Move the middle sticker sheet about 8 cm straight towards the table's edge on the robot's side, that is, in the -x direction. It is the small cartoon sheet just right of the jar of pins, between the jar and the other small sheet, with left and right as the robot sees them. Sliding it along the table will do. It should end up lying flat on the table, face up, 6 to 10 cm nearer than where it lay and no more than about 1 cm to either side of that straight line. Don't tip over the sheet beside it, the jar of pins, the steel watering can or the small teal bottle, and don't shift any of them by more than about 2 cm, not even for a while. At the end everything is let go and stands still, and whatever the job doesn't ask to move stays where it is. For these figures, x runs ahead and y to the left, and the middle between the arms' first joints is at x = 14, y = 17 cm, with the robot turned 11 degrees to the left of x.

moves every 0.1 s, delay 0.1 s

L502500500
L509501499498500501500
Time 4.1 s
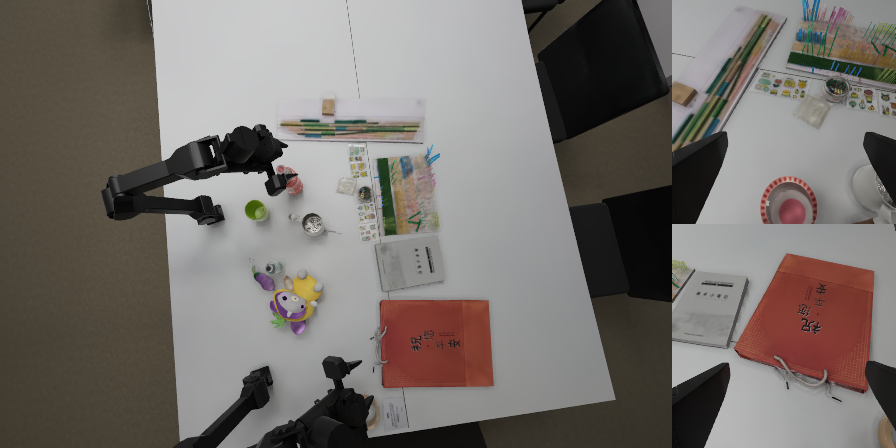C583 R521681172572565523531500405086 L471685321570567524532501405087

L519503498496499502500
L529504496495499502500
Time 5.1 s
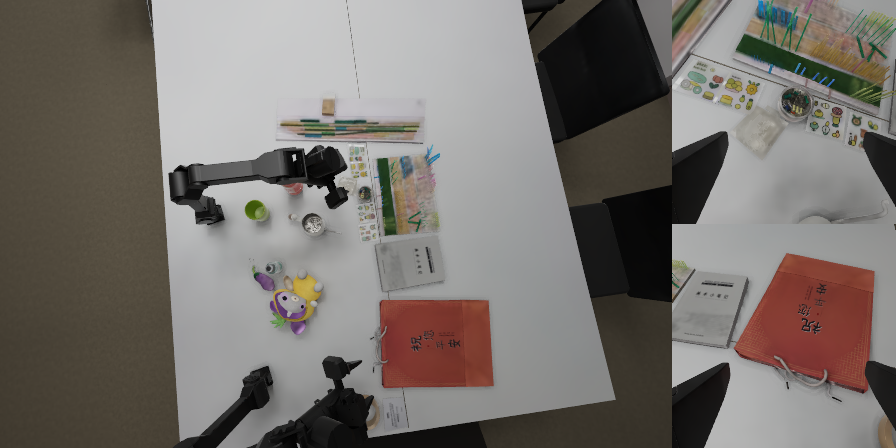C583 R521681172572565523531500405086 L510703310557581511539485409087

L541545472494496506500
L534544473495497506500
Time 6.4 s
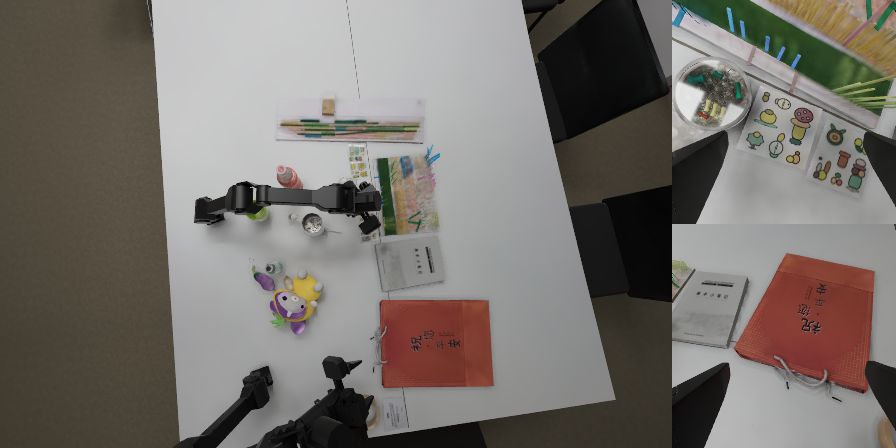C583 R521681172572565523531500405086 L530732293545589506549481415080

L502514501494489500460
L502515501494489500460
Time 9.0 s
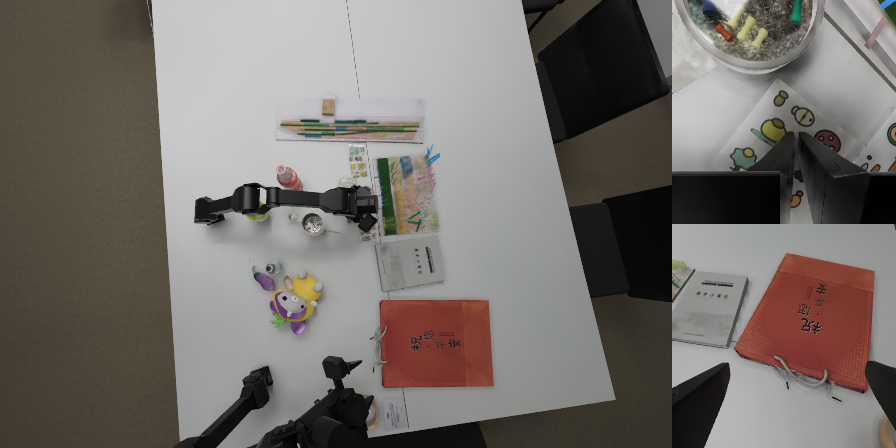C583 R521681172572565523531500405086 L522748292528596504571482432003

L486505498499500506500
L484505498499500507500
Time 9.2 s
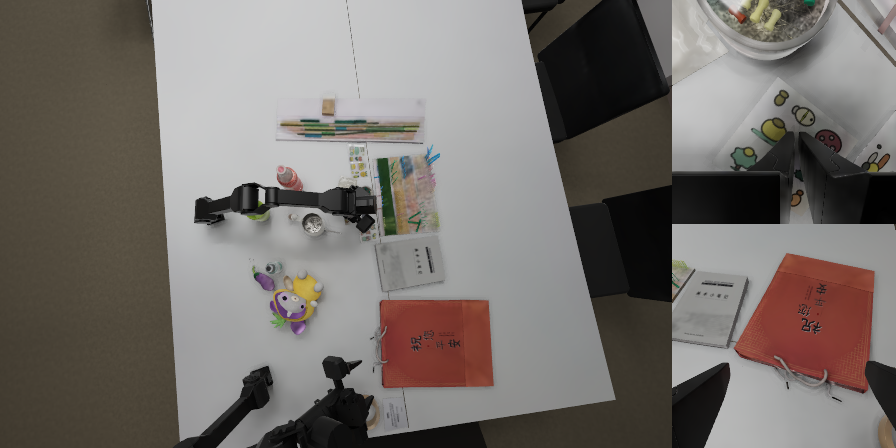C583 R521681172572565523531500405086 L519748292525597503571483432003

L487505498500500505500
L491505498500500504500
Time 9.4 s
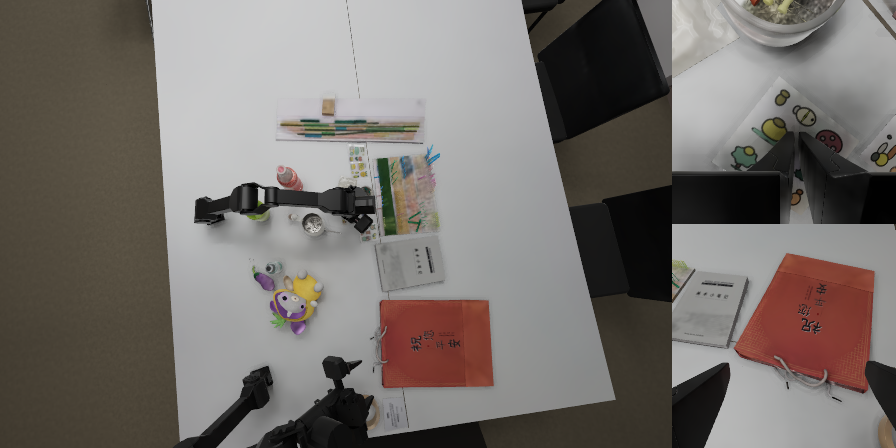C583 R521681172572565523531500405086 L517749291522598503572486432003

L493504499
L495498499
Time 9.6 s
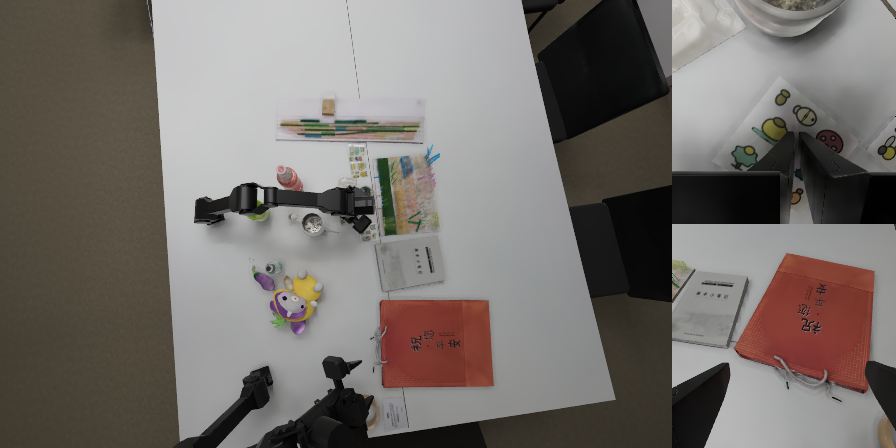C583 R521681172572565523531500405086 L516749291521598503572487432003

L497492500
L498488500
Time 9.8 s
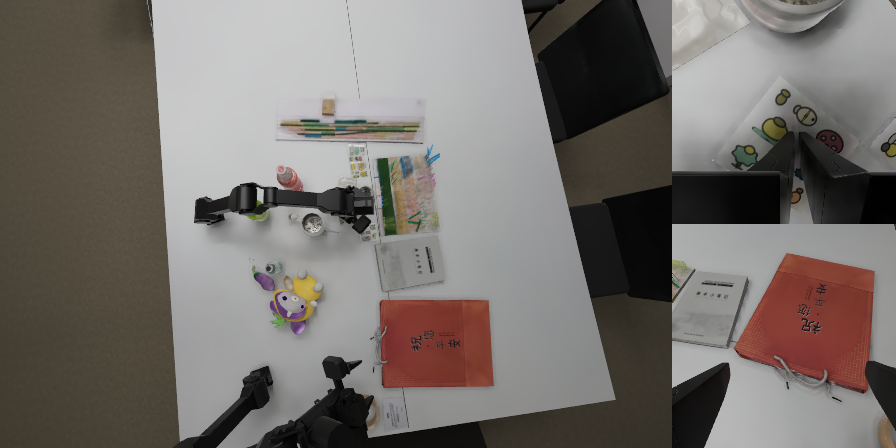C583 R521681172572565523531500405086 L514748291519598503572488432003

L500485499
L501486499
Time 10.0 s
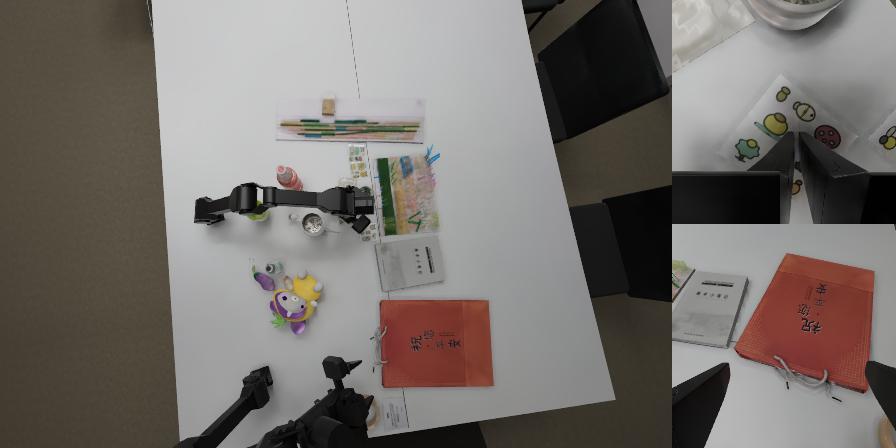C583 R521681172572565523531500405086 L514746291518598503572489432003

L500487499500500499540
L500485500500500497540
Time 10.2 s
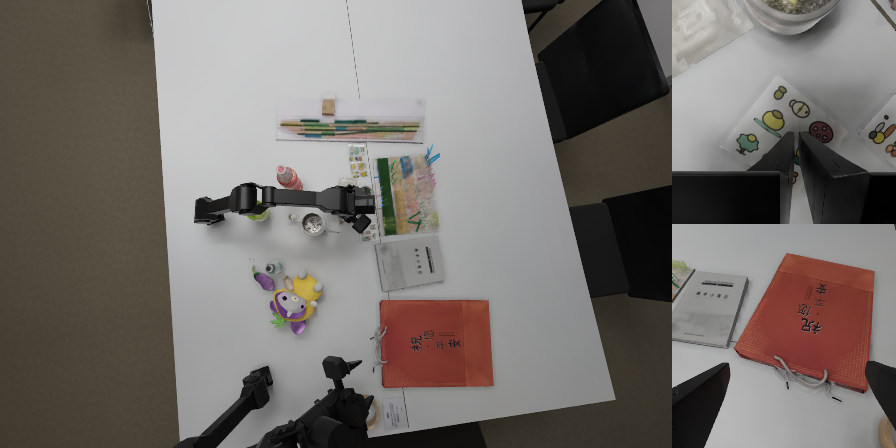C583 R521681172572565523531500405086 L514743291518598503572488432010

L500485500501500496526
L500486500501500496500
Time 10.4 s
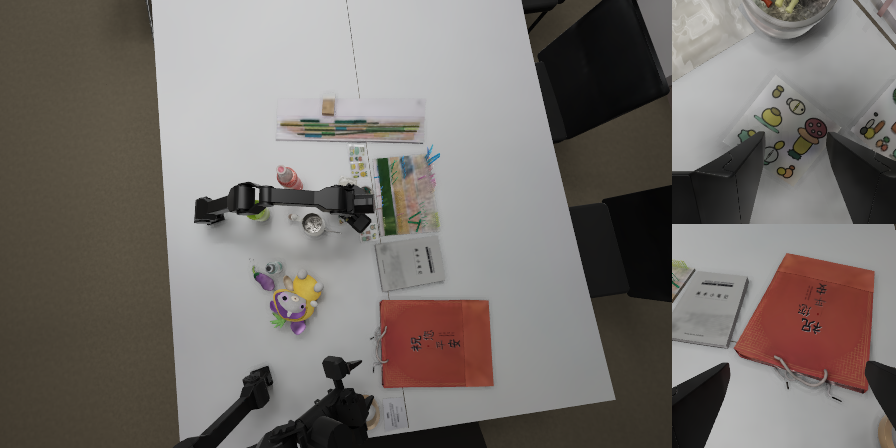C583 R521681172572565523531500405086 L514740291520598503572487432042

L500487500500500495540
L500486500500500494540
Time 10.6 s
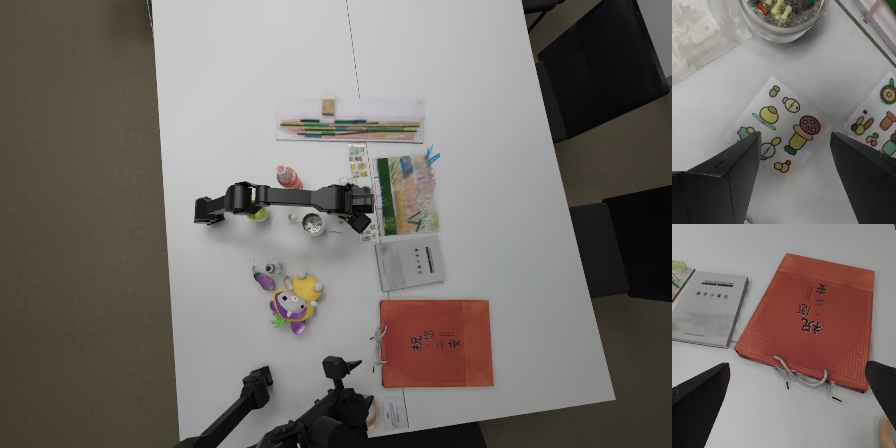C583 R521681172572565523531500405086 L514738291523597503572485432051

L500485500501500494530
L500484500501500494508
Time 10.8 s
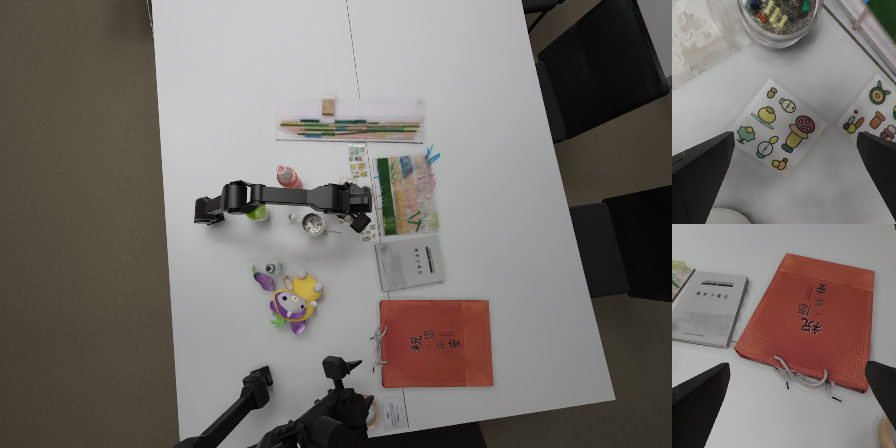C583 R521681172572565523531500405086 L514735291527596503571482432083

L499491500501500496500
L500498500
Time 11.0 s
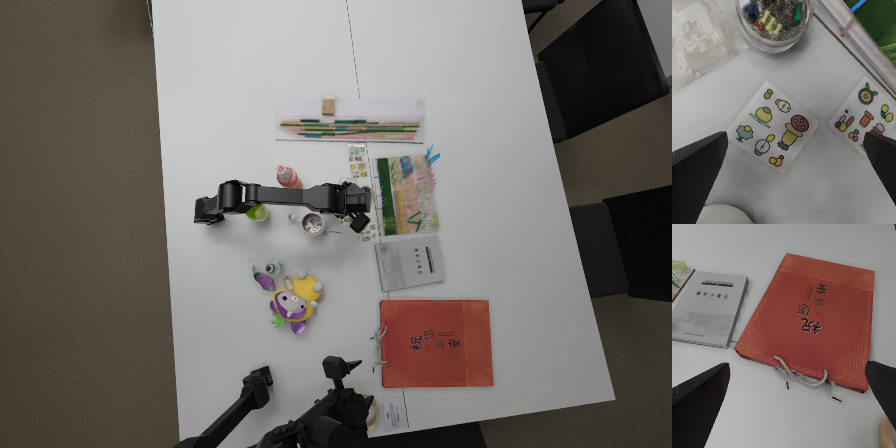C583 R521681172572565523531500405086 L515732291531595504570480431087

hold
hold
